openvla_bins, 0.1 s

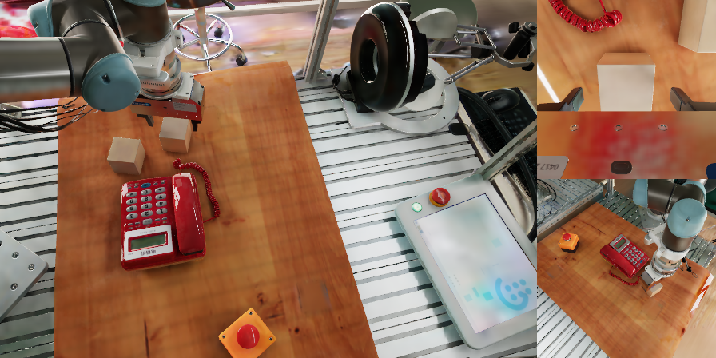R -215 -123 878, -7 45 89, -99 -10 -3, 91. Camera 817, 8 -45 -89

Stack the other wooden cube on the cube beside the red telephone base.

127 130 132 128 128 128 216
